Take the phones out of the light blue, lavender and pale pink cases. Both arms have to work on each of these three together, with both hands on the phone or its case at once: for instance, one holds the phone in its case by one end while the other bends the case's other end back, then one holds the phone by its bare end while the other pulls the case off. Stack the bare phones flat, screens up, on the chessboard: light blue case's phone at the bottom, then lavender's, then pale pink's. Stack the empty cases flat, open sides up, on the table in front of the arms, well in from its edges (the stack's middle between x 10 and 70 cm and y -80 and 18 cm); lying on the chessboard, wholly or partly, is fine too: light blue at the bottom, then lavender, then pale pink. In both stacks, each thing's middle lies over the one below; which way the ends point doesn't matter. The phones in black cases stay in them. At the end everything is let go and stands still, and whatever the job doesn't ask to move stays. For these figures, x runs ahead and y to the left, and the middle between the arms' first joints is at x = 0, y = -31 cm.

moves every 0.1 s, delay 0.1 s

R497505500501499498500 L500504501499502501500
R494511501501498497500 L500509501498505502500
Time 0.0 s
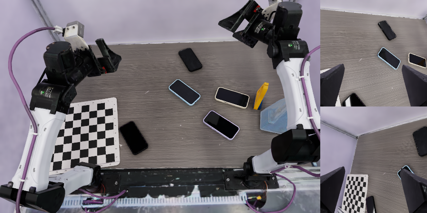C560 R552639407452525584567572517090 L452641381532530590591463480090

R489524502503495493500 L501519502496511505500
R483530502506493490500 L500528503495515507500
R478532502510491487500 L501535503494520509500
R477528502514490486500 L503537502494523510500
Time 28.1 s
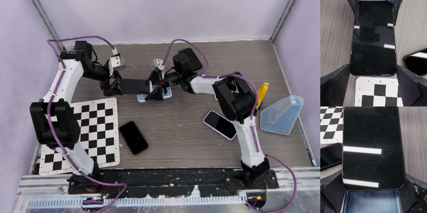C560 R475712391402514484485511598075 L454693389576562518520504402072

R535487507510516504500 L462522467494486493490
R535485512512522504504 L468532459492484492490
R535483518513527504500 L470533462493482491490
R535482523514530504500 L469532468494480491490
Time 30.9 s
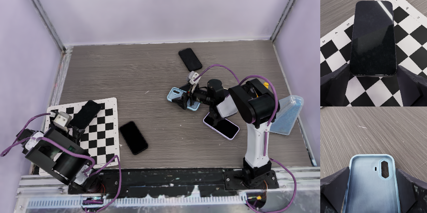C560 R509724398413516547548504587075 L404721360542536583586513451072

R499495501 L517518488492499486490
R499498500 L518518488492499485490
L518517488492499485490
L518517488491499485490
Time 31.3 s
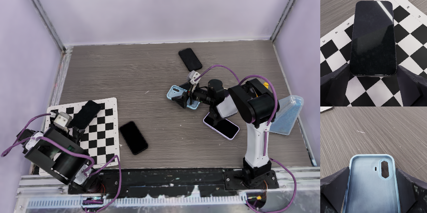C560 R509722398413513548549501587075 L404721360542536583586513451072

L517515488492499487490
R499502499 L513509491494499490490
R499501499 L508504494496500494490
L505502497497500496490
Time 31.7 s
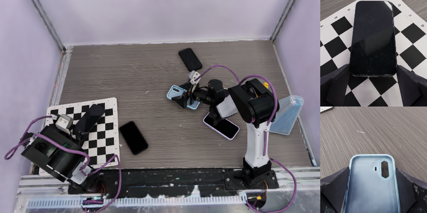C560 R509723398413513548549501587075 L408725357545536582587502451072

L502500499
hold
L498499501
L498499501
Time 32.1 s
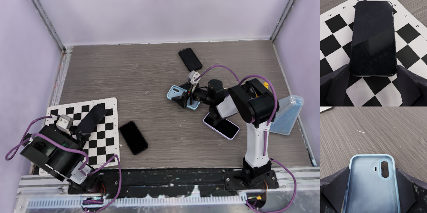C560 R509723398413513548549501587075 L409726356546536581587498451072

L498499501
L498499501
L498499501
L498499501
L498499501
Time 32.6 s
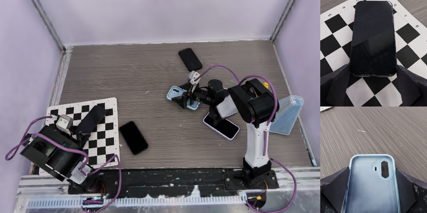C560 R509723398413513548548502587075 L409726356546536581587497451072

L498499501
L498499501
R500502501 L498502501
R500505501 L498506501
R500512501 L498512501
R500518501 L499518500
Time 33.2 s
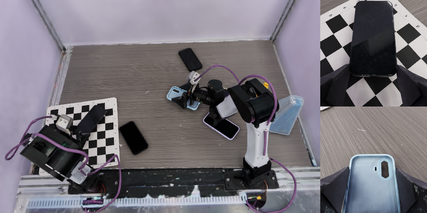C560 R509724398413514548548503587075 L409726356546536581587498451072

R500518501 L500520500
R500514502503501501500 L502521498
R499507503504501501500 L504517498
R500507502503501501500 L504514498
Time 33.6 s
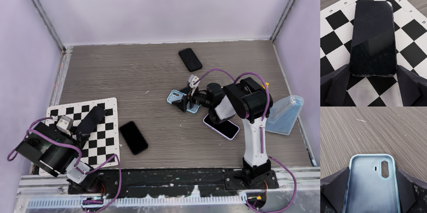C560 R509730398413515547548503588075 L408729357546536581587498451072

R500506502502501500515 L504510498500500501519
R500506501501501500515 L504507497500500500519
R500504501500501499512 L506504496499500499517
R500500502 L507503495
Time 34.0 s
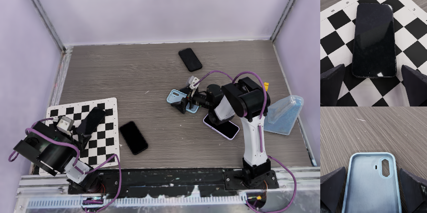C560 R509732398413514547548503588089 L407730358545536582587501451088

R500492502 L507492495
R500485502 L506480495
R501471501 L510470496497503499500
R502456501 L514466498495505500500
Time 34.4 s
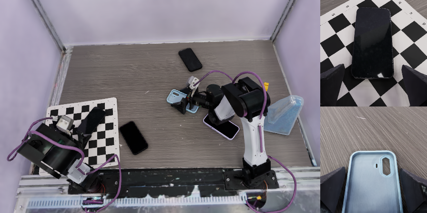C560 R509732397413515547548504588089 L407726358545535582587502451089

R510455495503502500500 L528475498492511500500
R519464488502503499500 L540485498489516500500
R531484478498504497500 L546494498485519502500
R539498473496505496500 L544499497483519504500
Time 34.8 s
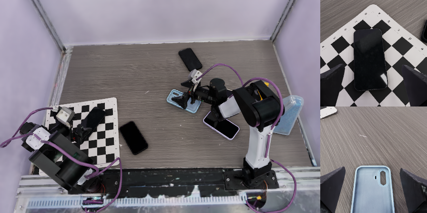C560 R511718396413512548549501587089 L414714360554536576580505441089

R541500471497505496500 L540500498483519507500
R540498470499504496500 L537500498484518509500
R538495470500504496500 L535501499485518511500
R538495470500503496500 L534502499486518513500
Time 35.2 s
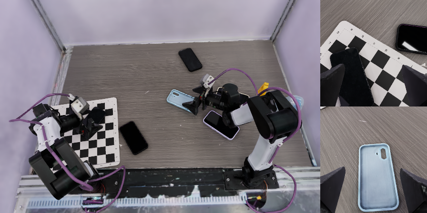C560 R523717388417517553554504584089 L429710362569544557563502422089

R538496470500503496500 L532501500488518514500
R538499469499503495500 L530501501488517515500
R537503467497503495500 L529503502489517515500
R535505466496502495500 L528504502489517516500
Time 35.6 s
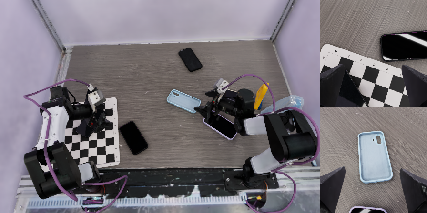C560 R535713380421518558559502581089 L443706363576554537542503409089

R533507466496501496500 L525505502491515516500
R530510467494501496500 L522505502492514516500
R524513469494500497500 L517506501494512515500
R519514471493499497500 L514506502495510514500
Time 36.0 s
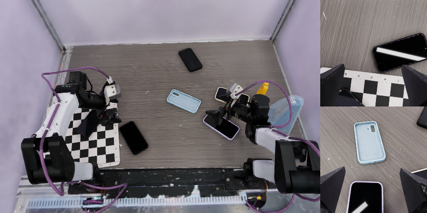C560 R547710373424519563564499577089 L454703364576562519523501403089

R513517475493498498500 L509508501495508513500
R510519478493498498500 L507508501496507512500
R504521483494497499500 L504509501497506512500
R501522486495497499500 L502509501498505511500
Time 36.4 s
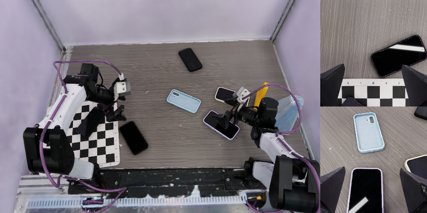C560 R552711369426522563565500576089 L460701365574567509512500401089

R499521489497497500500 L501508502499505511500
R499520492497498500500 L500508502499504510500
R500515494 L498509502499503509500
R500510497 L498510502499503509500
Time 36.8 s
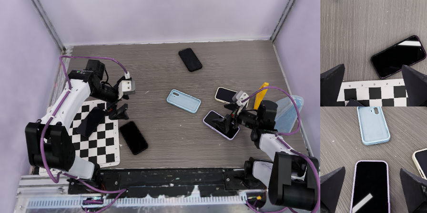C560 R552716366425525561563504577089 L463700365572569505507499400089

R500508498 L499510502499504509500
R500509497 L500509503500504509500
R500510497 L498510502500503508500
R500509497 L495510501501502508500
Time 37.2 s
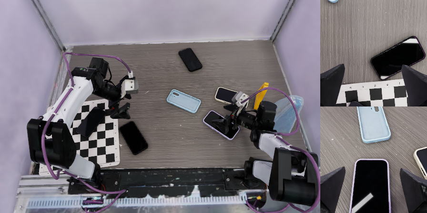C560 R552718366425525561563504577089 L465700365571571502504498400089

R500507497 L493511502501501507500
R500505497 L493510502501501507500
R500504497 L493510502501501507500
R500504497 L493510502501501507500
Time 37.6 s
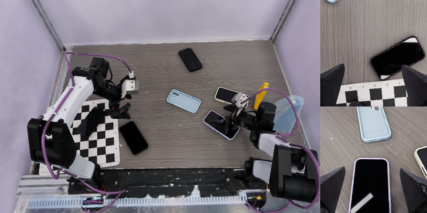C560 R552719367425525561563504577089 L465700365570571501503498400089

R500504497 L494509502501501506500
R500504497 L496508501500501505500
R500503498 L497505501500501503500
L499502500
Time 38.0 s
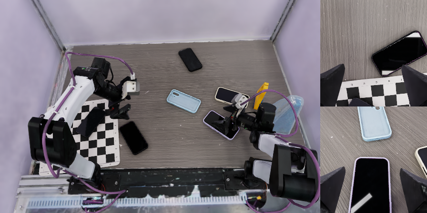C560 R552720366424525560563503578089 L463702366567575501502499400089

hold
hold
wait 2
R499504500
R497508501
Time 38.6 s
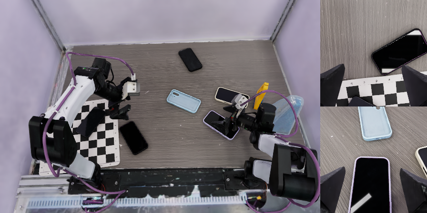C560 R552720366424525560563502578089 L463703366566576501502499400089

R495514502500501500500
R492517504
R493515506502502499500
R494511509504503499500
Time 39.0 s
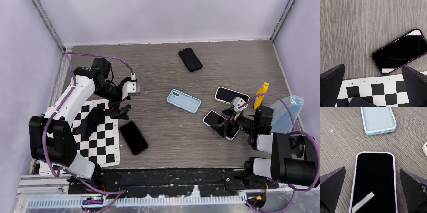C560 R551726364423526559562506578089 L463703366566576501502499400089

R499505511505504499500
R500503511506503499500
R501501509503503499500
R500502507503503499500
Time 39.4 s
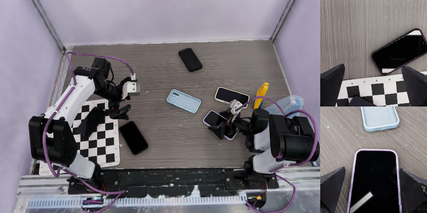C560 R550730365424526559562504578089 L463703366566576501502499400089

R500501507503503499500
R500505505
R499507504
R499503505
